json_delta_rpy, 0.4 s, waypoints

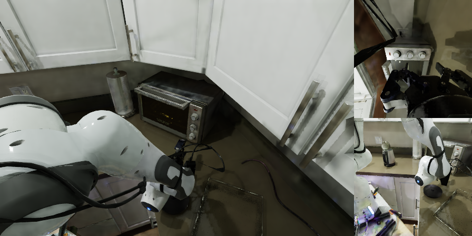R 619 -195 108, 100 1 -8, -8 -1 -100, 88. Camera 78 -391 726, 72 32 -61, 40 -91 0

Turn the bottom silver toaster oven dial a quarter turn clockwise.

{"arm": {"position": {"x": 3.0, "y": -1.3, "z": 0.1}, "rotation": {"roll": -0.5, "pitch": -0.1, "yaw": 0.0}}}
